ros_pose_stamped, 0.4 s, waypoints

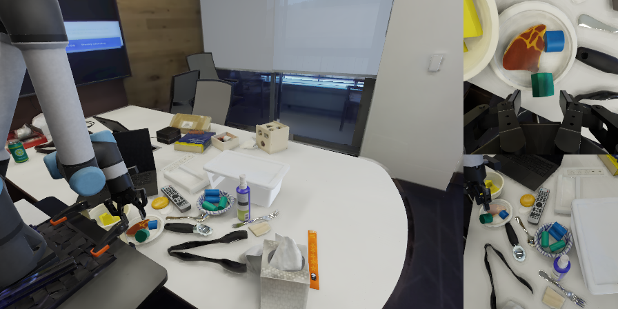R 309 -20 96, -7 -33 -94, 65 -73 21, 51. Camera -47 -660 653, 74 49 -46, 53 -85 -4
pose: {position: {x: 0.3090, y: -0.0201, z: 0.0962}, orientation: {x: 0.925, y: 0.338, z: -0.090, w: 0.147}}
gripper: {position: 0.0508}

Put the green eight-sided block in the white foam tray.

pose: {position: {x: 0.3174, y: -0.0160, z: 0.0904}, orientation: {x: 0.915, y: 0.339, z: -0.155, w: 0.153}}
gripper: {position: 0.0510}
